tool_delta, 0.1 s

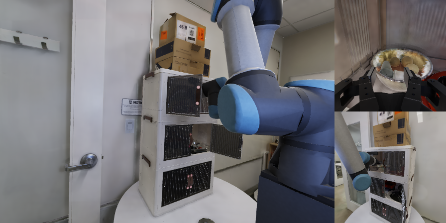R 50 -41 819, -74 25 62, 64 -2 77, 47. Camera 626, 0 4 100, 100 -5 0

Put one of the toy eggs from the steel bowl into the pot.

R496520562501505498501
